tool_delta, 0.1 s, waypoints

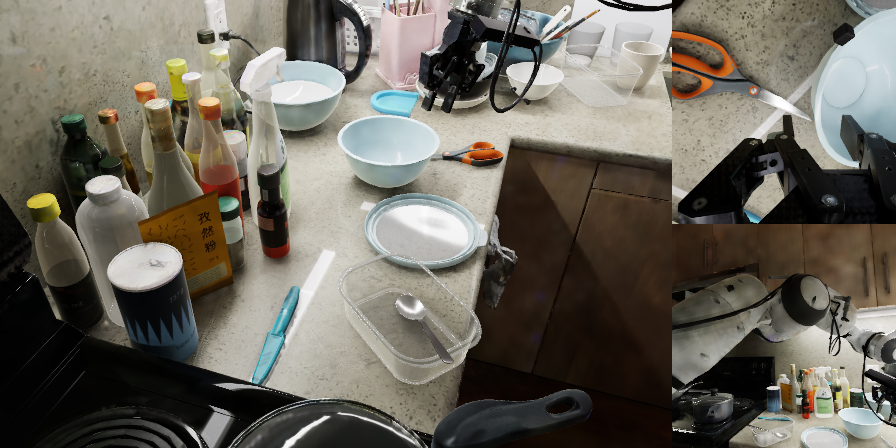R 187 474 978, -27 95 -16, -83 -31 -46, 45. Camera 593, 0 61 79, 100 0 0

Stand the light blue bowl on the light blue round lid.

R506508531500500500491
